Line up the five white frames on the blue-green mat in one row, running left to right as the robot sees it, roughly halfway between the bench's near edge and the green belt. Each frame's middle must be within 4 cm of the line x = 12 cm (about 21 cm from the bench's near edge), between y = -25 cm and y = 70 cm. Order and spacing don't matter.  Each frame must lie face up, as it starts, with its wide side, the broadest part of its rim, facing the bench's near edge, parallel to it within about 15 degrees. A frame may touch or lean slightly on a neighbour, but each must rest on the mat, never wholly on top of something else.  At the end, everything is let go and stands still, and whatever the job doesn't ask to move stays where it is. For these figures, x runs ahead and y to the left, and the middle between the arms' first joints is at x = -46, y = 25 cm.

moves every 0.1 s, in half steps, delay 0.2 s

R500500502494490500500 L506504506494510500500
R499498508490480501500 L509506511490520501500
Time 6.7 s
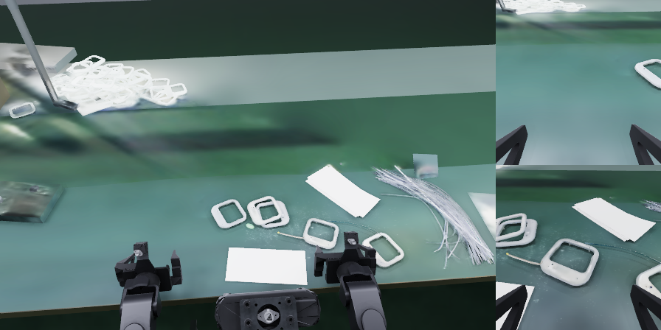C544 R555697378495538592600499506099e574693259 L439696372492536593600499509099e437693251

R511492515484466497493 L512502523484538505494
R514486525478454492493 L518502533475552506494
R524484534477450484492 L515500541475558512493
R524490534475448482500 L515502541473560516500
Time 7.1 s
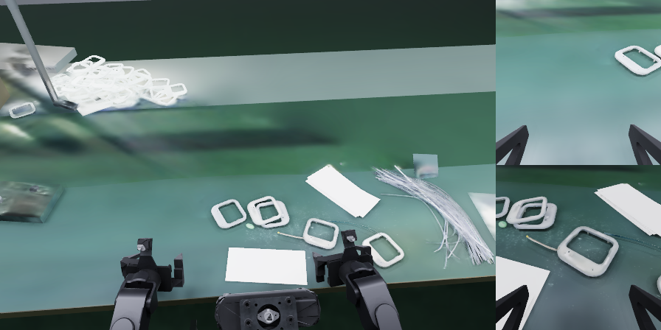C544 R552699377475550583596502527094e583690263 L445698373512546588599496488095e430691255

R514498531475446480493 L517510539473560520495
R512502529475444478495 L515510541475560520500
R514504529476444476493 L515514539474560524495
R520504531480448473500 L509516541474558528500
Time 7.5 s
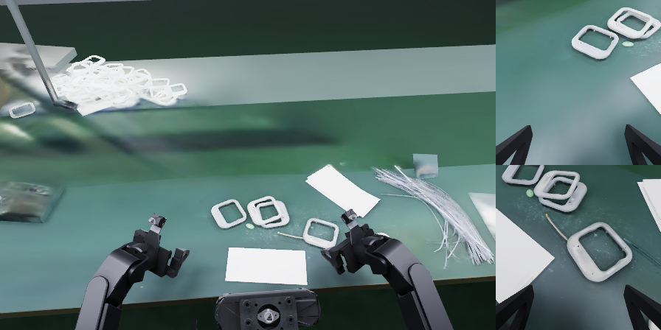C544 R554698380453567557577500563085e602680281 L452696379544562565584499445088e412682275

R518504531482448471494 L511514539476558528495
R514506527482446471500 L511514541480556531500
R514504529484448469493 L509516541482556531495
R516502531488448467500 L515516539484556531500
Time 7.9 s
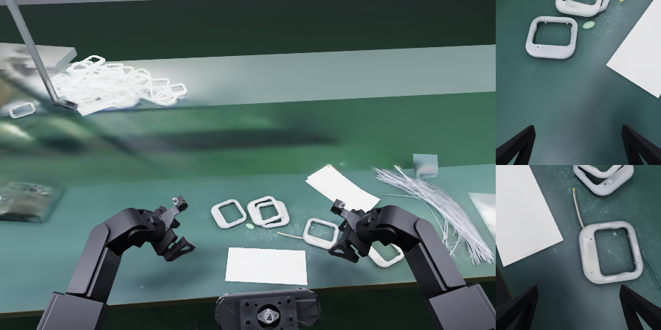C544 R555698382450583525543499590077e610665302 L458696385553579532550501414083e406667300

R514502529492448467494 L527514538488554529494
R508500529494448468500e471414598 L526514536492552531500
R496502526498452470493e462428584 L516512525492538524495
R498500524500454470495 L513504519493526516500e544420563
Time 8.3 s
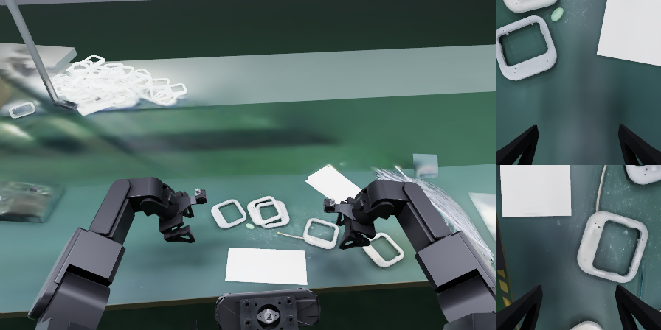C544 R559698386465594502504499600069e608651321 L462697392542591506509503400076e412650323

R493498518501468482493 L505506510495522514495e529424548
R487496515503478488500 L491506509499522520500
R497492512505476486494e494436534 L503502510501520516495
R495486514507474486500e492438533 L511502511501522516500
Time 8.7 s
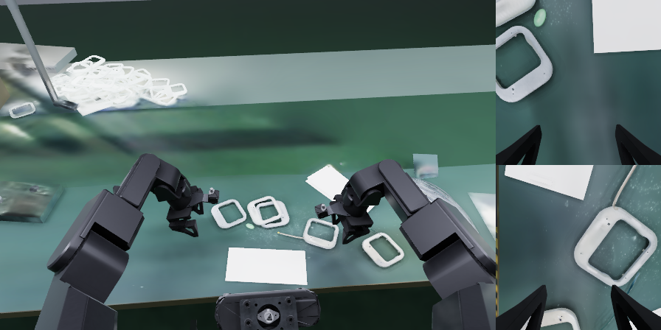C544 R560700389482598494476501597060e603640333 L465698396533594497489501401070e421635336

R505482518509472483494 L511502513501524516495e551430538
R507488517509472485500 L505498516503526518500e558428536
R495490514511466487493 L497500520506532525494
R493488516513460483495e484422531 L503502520506536525500
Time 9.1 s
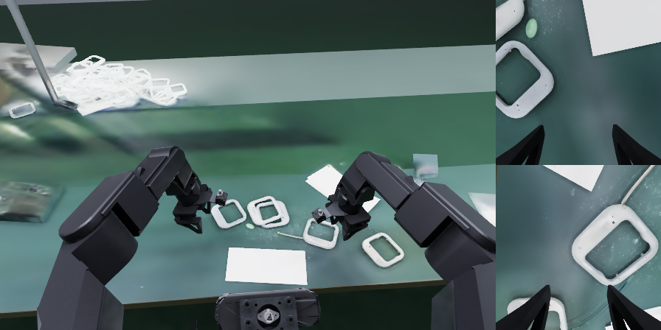C544 R561700391493600495460502592053e600630339 L468699398526596493472501404064e430625343

R497486518518450477493e482412531 L512502525512546529495
R515486521522444471500 L518498533518556531500
R513504515524440474495 L522508534520560529500
R507518513526438476500 L526520532522564530500
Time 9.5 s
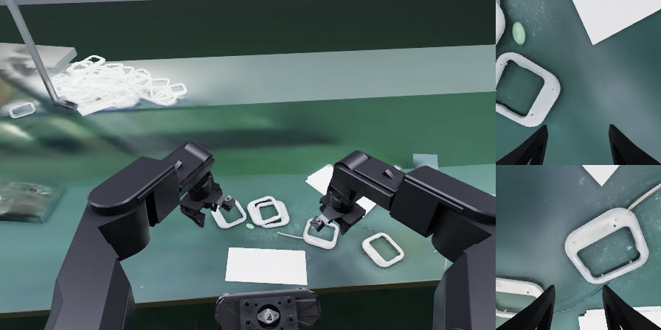C544 R560700394505600504435500576044e597619344 L470700403510599496446502416058e443616347

R504532504521446481500 L533536522518558523500
R504538504519454487500 L531544516517550517500
R506532502513470493500 L518542507509532511500
R508526495502486494500 L507542492501516508500
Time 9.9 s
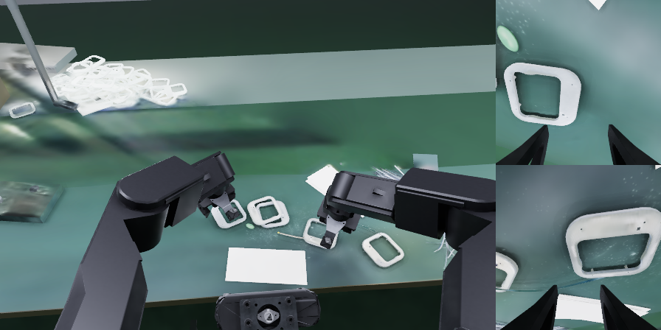C544 R561704398513596524413500549040e596614346 L474702411496599510419502441057e453614348

R504514496 L502522494500506506500
R502510494 L498506500
R498508496 L490500505
R498506496 L490500505
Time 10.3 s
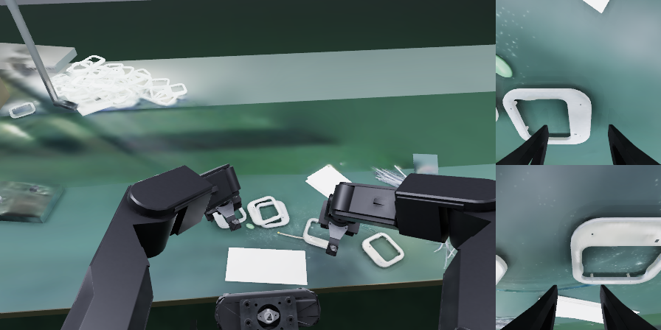C544 R561707399513594532407500537040e596614346 L478708411494599515411501454057e457617348

R498508496 L492500503
R498508496 L492500501
R498506498 L496500502
hold
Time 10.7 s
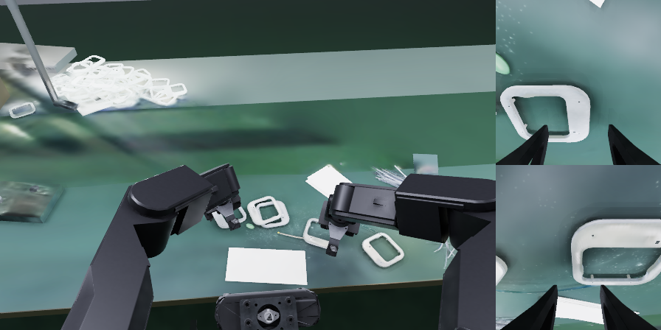C544 R562708399513594532407501536040e596614346 L477708411493599515411501454057e457617348

hold
hold
hold
R500510500 L500514498
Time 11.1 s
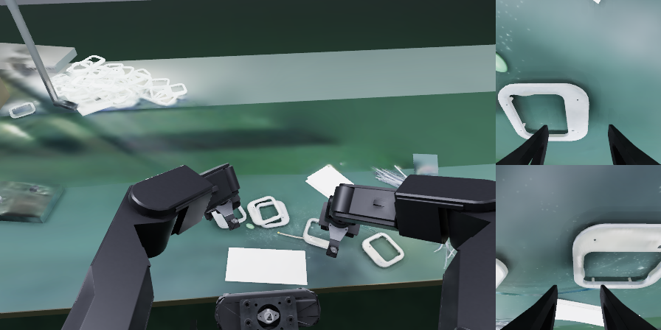C544 R562708399513594531407501536040e596615345 L477708412492598516411500454057e457618348

R500520500 L502526496500498500500
R500526496 L502532494
R496524498 L502528496
R492516501 L498516502
R492512503 L496510504
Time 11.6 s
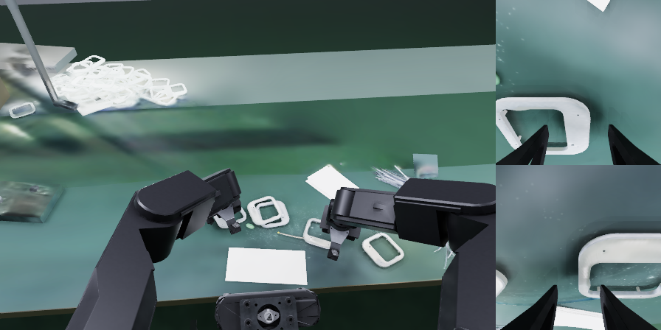C544 R563712398513594531407501537040e595616345 L478712411492599515411500454057e459620347

R494506502 L496506502
R494504500 L498504500
R492500499
R492500499
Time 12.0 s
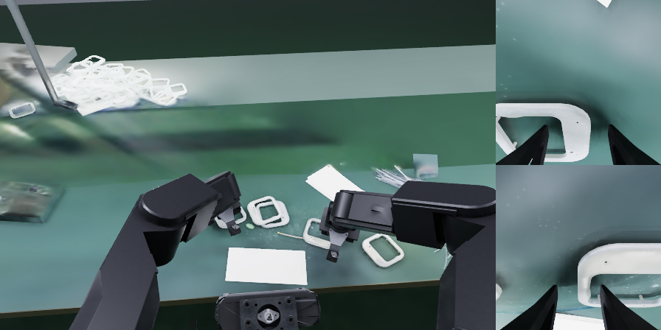C544 R563714398513594531407501537040e595618345 L477714411492598516412500453057e461622347

R492500501
R492500499
R496500500
hold
hold
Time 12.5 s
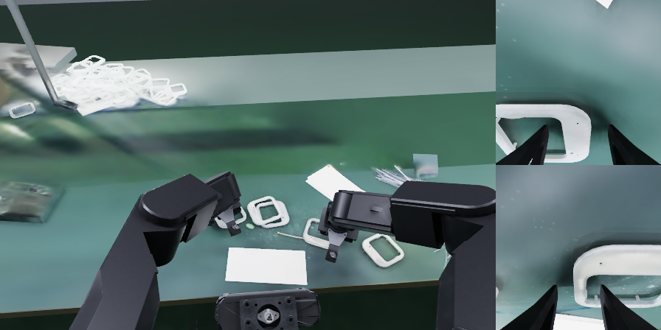C544 R562714398513594531407501536040e594618346 L477714411492598515412500453057e461622347

hold
R500500500500500502460 L500500500500498500460
R500500500500500502460 L500500500500498500460
R502500500500502500474 L502500500500500500460
R502502498500502500492 L504502498500500498476
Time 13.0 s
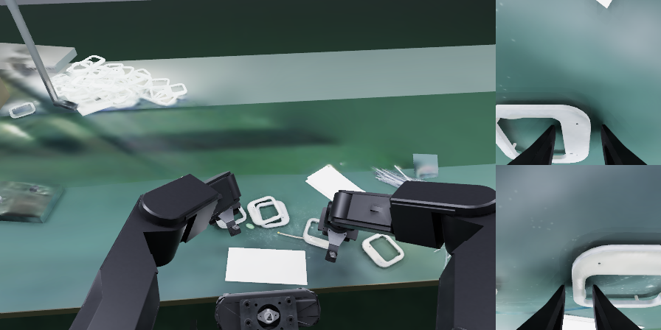C544 R562714399513594532407500536017e594618346 L477714411492598516412500453033e461622347

R500484500500500500492 L502484498500500500477
R500468500500500500492 L504468498500500498477
R500456504 L508460499
R497446510 L502452504
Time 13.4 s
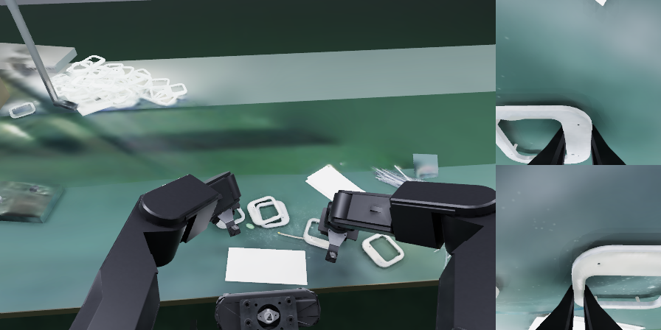C544 R562714398514594531407502536009e594618346 L477714411490598515412499452023e460622347

R505456510 L500462506
R506470506 L502476502
R504480504 L506488498
R504482506 L504490498
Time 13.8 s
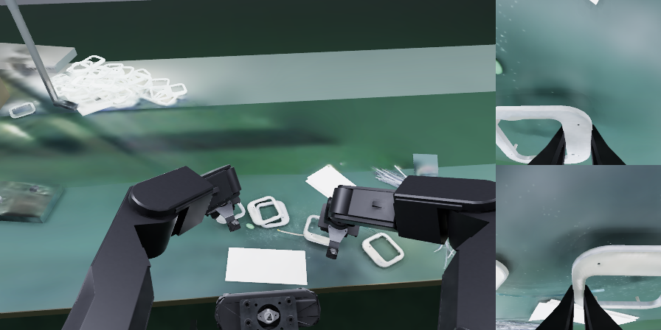C544 R561709398514594531406502535009e595615346 L477708411490598516412499453023e457618348

R505482508 L500490502
R505482508 L500490502
R505482508 L500488502
R505482508 L498490504
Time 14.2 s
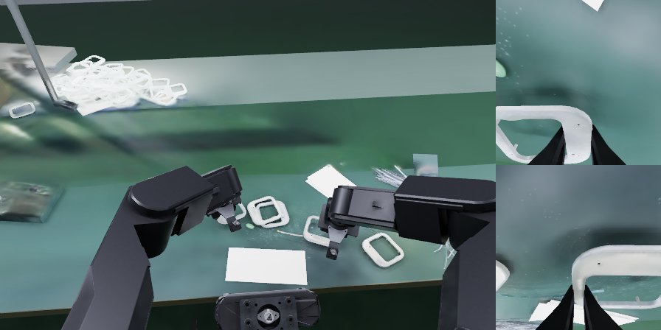C544 R561709397514594531406502535009e596614346 L477708411491598516411499454023e457617348

R503484508 L502494502
R500492504
R496496502
hold
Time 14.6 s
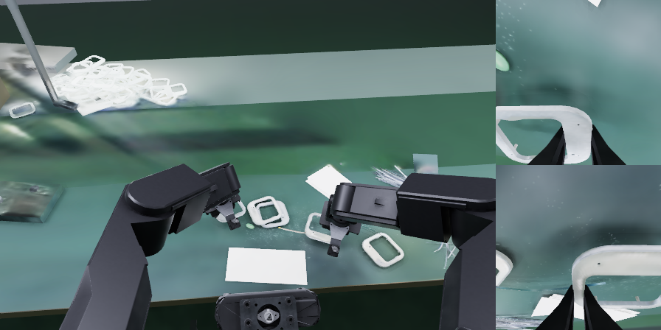C544 R562707398514594532407502536009e596613345 L477707411492598516412500453023e456616348

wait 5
R480496505500496500492 L478494494498490500490
R457492507500492500492 L459488487498480500490
R411490516502482500492 L415486482500464502490
R366496523502472500492 L386488474502452500490
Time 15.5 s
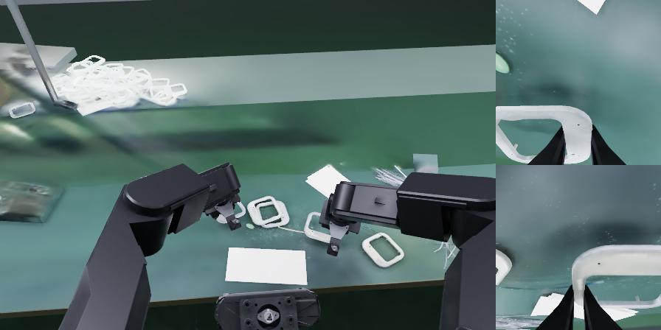C544 R561706398513594531407501536009e595613346 L476707410491599515414500449023e453616348

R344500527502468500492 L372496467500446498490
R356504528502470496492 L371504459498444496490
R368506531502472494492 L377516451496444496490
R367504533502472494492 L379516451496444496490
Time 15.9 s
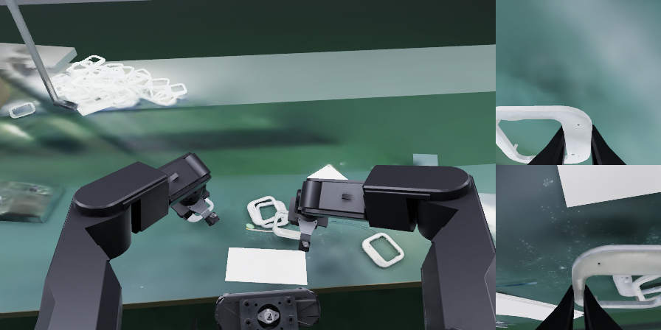C544 R535704401504595532402498519009e579612352 L452702406484598513437500422023e433617345

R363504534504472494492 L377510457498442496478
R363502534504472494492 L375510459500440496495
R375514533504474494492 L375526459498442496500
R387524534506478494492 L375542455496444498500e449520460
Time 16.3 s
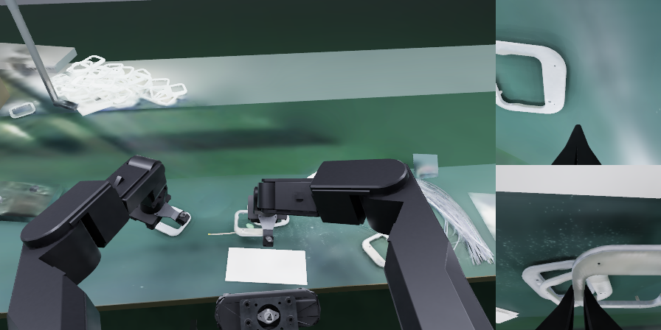C544 R507705406497595531400498499009e556613355 L428702398482598507471501404000e414624336

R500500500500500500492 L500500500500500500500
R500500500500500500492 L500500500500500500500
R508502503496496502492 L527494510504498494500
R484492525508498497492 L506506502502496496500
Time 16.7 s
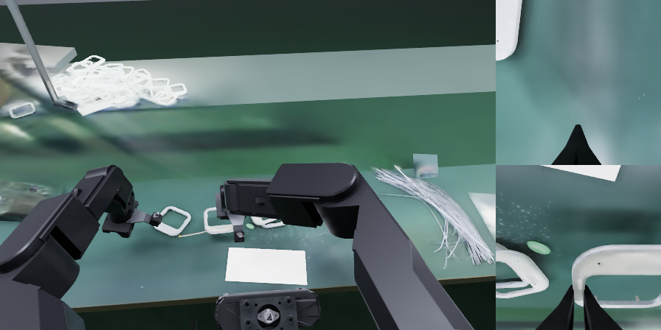C544 R491705408493595531401497487009e538614354 L413705393484599502494501400000e405628330

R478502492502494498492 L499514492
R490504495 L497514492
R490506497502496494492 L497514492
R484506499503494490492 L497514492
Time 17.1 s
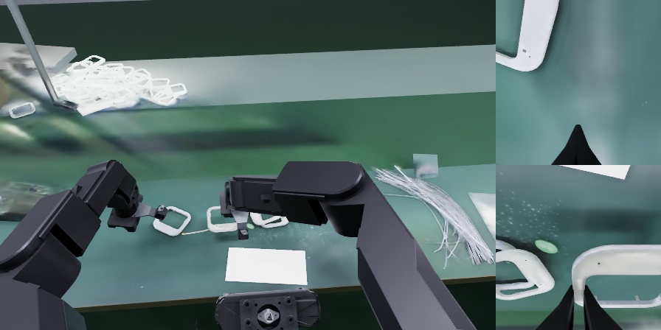C544 R491704410492595532401496488009e539613354 L417703395488599505495504400000e405627330

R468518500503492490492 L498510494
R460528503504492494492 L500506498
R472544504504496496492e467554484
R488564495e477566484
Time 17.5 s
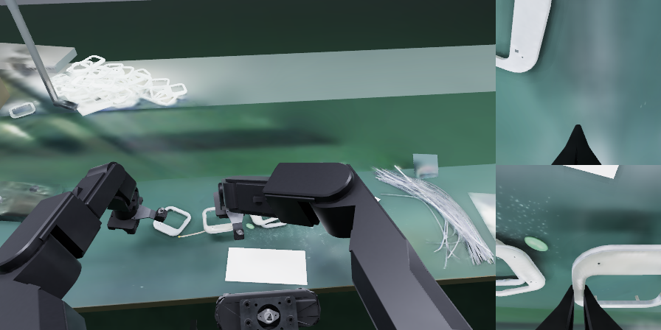C544 R486704411494594533401500483009e535614353 L416704394487599504495503400000e405628330

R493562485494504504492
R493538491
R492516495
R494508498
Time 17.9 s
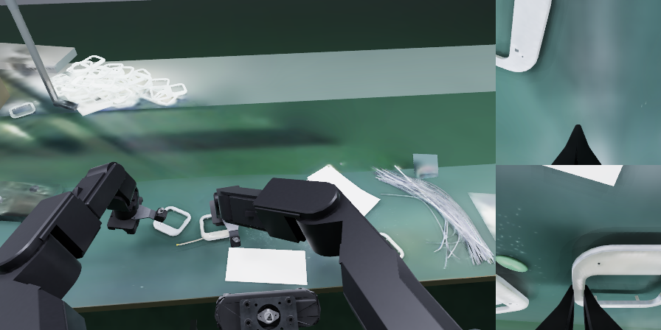C544 R484712411495594534402502482009e530622351 L416705394487599504495504400000e405628330

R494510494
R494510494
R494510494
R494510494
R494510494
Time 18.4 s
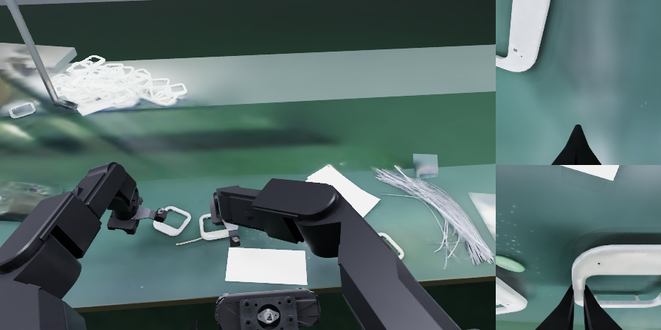C544 R484712411495594534402501482009e530623350 L416705394486599504495503400000e405628330

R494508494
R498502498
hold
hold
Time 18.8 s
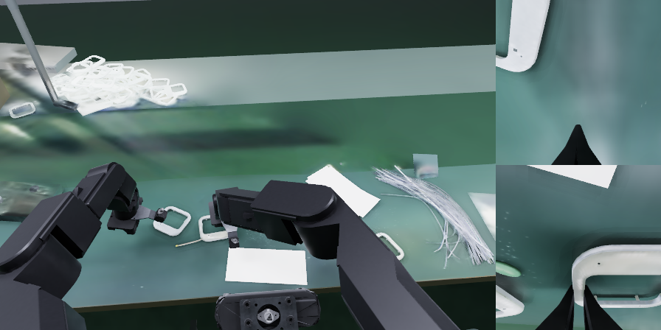C544 R484713411495594534402501482009e529623350 L416705394486599504495503400000e405628330

R498500498500500502514 L506492502496492498514
R498498498500500504510 L514484505492486495508
R500480498498500502527 L539484515495472484511
R504464498498500502519 L552484526501464480500
R520440503500500500512 L560492528506454474511e516520503
R539418513 L563504520504448472509e509532493
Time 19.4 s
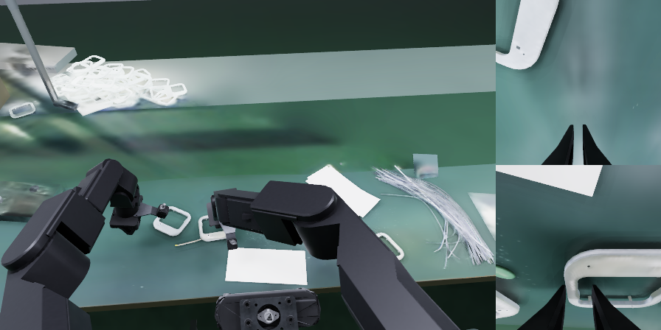C544 R482713409494594533402501481030e530622351 L418703395487599499507500400009e407630331

R568418509504502502505e602442527 L557512516504446478512
R581430494500500502505e617448522 L577508521510440471508
R591460482500498502508 L584500526514448475512
R589474484500498502505 L594486531520454473508
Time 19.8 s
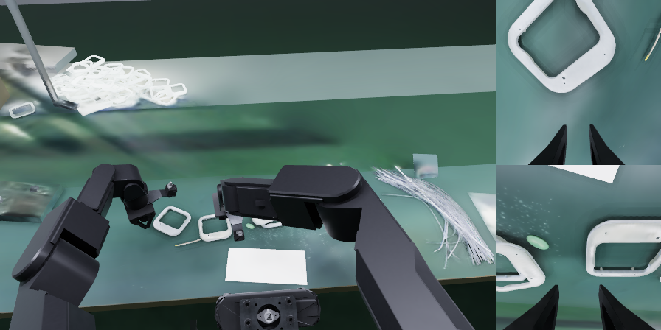C544 R490702408495594533402501482039e541615354 L428703400503600502548500412023e409636329

R588484480500498502507 L592486533522456475511
R593486485502498500505 L588496528524458478507
R593484487 L579508522521462481500
R593484489 L571510517519468485500e529542486
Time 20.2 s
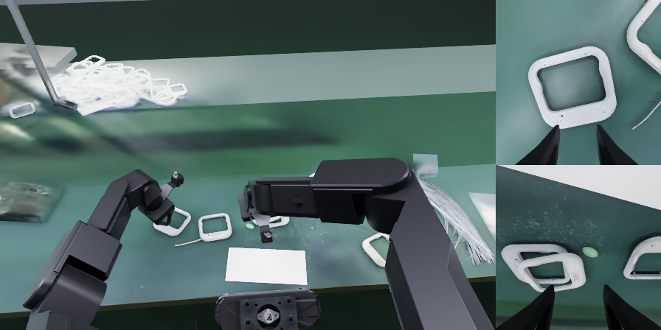C544 R506699404494594533402500481048e561612355 L440705405512598516578501438037e411648324

R573488491 L551504514513482491500e520522495
R557490494 L531498508506496496500
R530488500 L522496506
R518486503 L516496501
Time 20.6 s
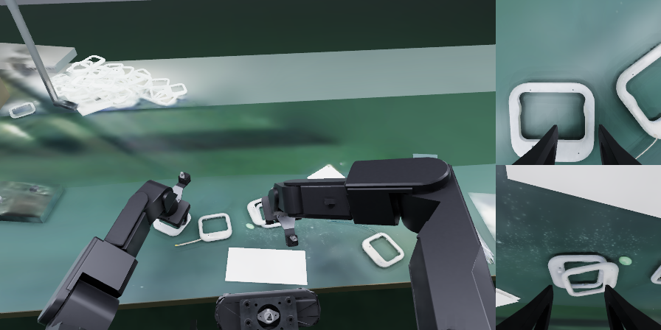C544 R520699401493594533402499481049e574610354 L449709408514595528590500456039e414656321

R516488507 L514496501
R515488509 L512494501
R515488509 L512494501
R515490509 L512494501
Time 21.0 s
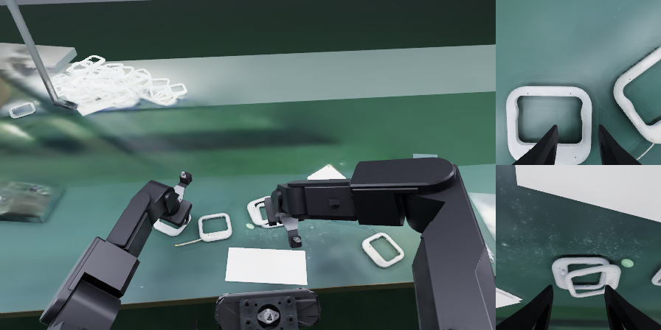C544 R521699401493594532402499481049e576609353 L450709408514595529590500456039e415656321

R514492507 L512494501
R510498503 L510496501
R504498500 L504498502
hold
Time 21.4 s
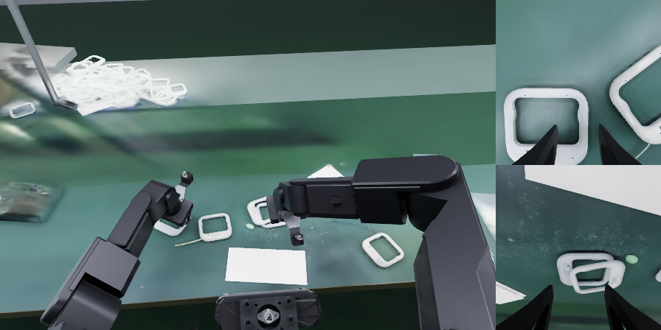C544 R523698402494594533402500481049e577608353 L451708408515594529589500455039e415656321

hold
hold
hold
hold
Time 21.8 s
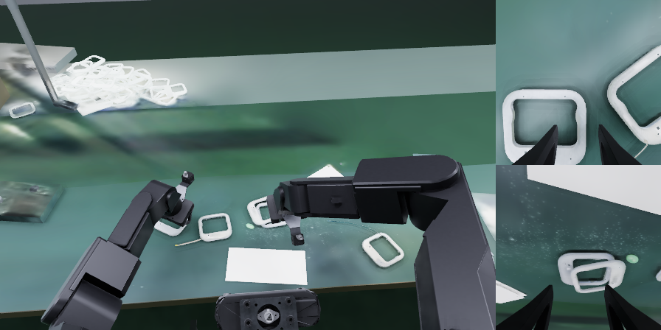C544 R523697402494594534402500481049e577608353 L451708409515594529589500455039e416656321

L502512498
L504524494
L505530492498502500500
L499538490
L493532491
L493528491
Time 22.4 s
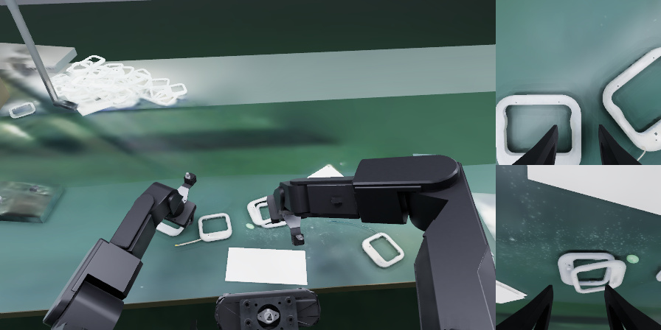C544 R523697402494594534402500481049e577608353 L453710409517594531589499454039e416657321

L494520494
L494516494
L494512494
L496512494
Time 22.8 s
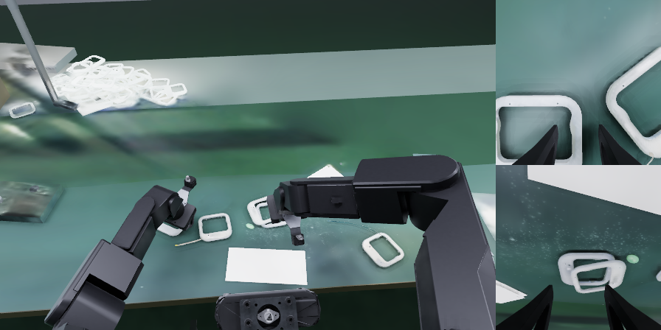C544 R523697402494594534402500481049e577608353 L453712409517594531589499454039e417658321

L496512494
L494512496
L496508496
L498504498
hold
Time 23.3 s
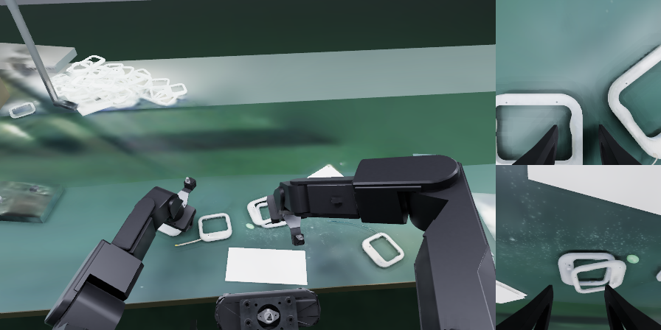C544 R523697402494594534402500481049e577608353 L452714408516594530589499454039e417658321

hold
hold
L500498500500500500460
L500498500500500500460
L500500500502500500475
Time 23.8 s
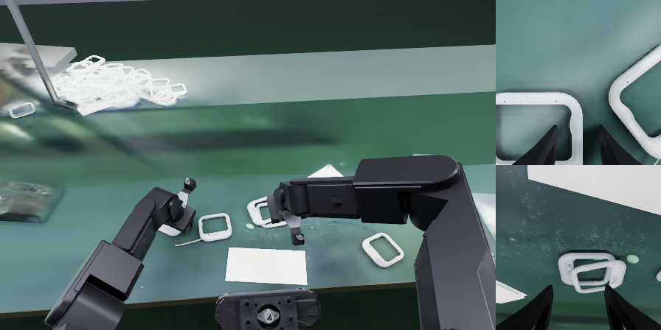C544 R523697402494594534402500481049e577608353 L452714408516594529589499454032e417658321

L500500502502500500492
L500482500500500500492
L500466500500500500492
L502456504
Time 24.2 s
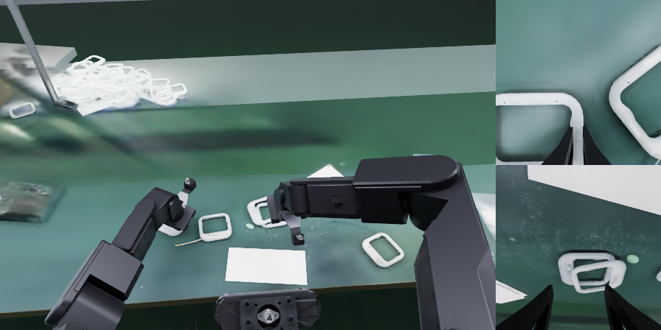C544 R523697402494594534402500481049e577608353 L452714408515594529589499455008e417658321

L503450508506502496492
L497458510506500496492
L491464509504498496492
L489474509
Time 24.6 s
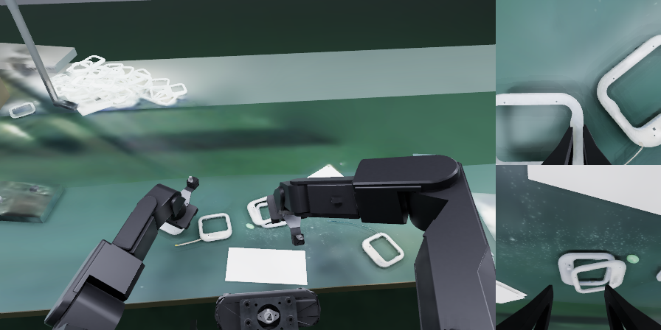C544 R523697402494594534402500481049e577608353 L454711406515595527588500453008e417658321

L491478509504498496492
L491478509504498496492
L491478509504498496492
L491478509504498496492
L491478509504498496492
L491482509
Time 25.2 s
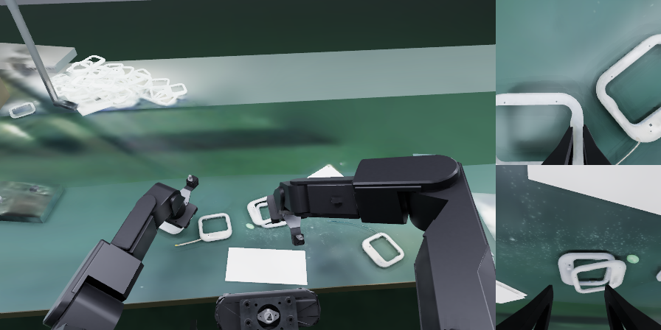C544 R523697402494594534402500481049e577608353 L454710406515595527588499453008e416658320

L497486508
L500492506
L502496502
hold
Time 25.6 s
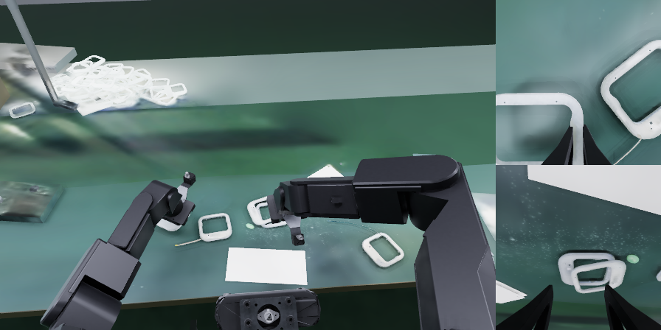C544 R523697402494594534402500481049e577608353 L452707407516595529589499454008e415657320

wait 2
L480496497500490500492
L458490493500480500492
L419492482500462500492
L392508470498448502492
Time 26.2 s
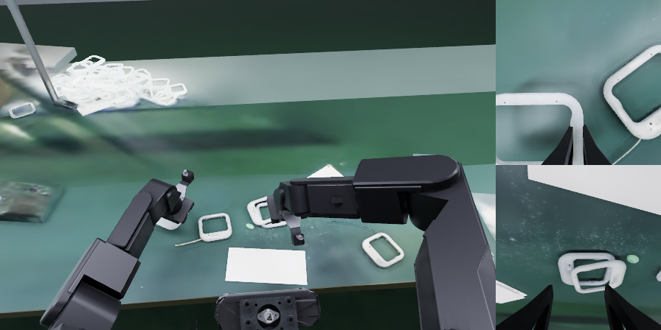C544 R523697402494594534402500481049e577608353 L450705408514594530591499458008e414657319

L386528464498448502492
L392534470498450502492
L425540479498466502492
L453546485498480504492
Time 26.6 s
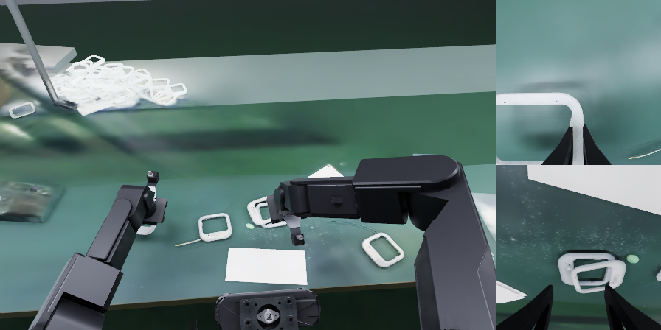C544 R523697402494594534402500481049e577608353 L430705404504594533600498492008e408660313

L477548486496490504492
L487550483494496502492
L493540485494498502492
L495530488494498502492
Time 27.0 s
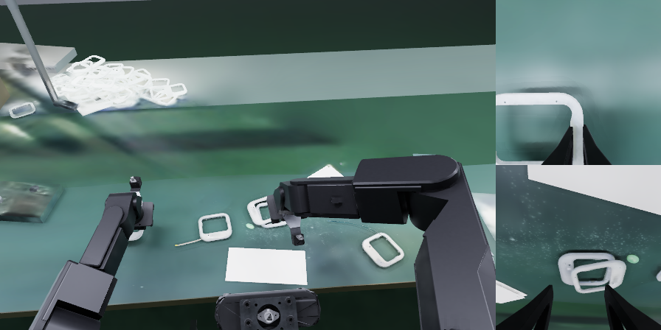C544 R523697402494594534402500481049e577608353 L422709404500593536600499505008e407662310

L497522490
L497520490
L499520490
L499518492
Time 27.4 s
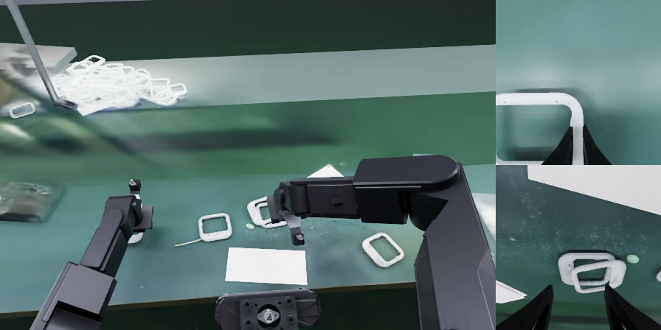C544 R523697402494594534402500481049e577608353 L422711403499594535600499505008e407662309

L502514494
L504506498
L506502500
hold
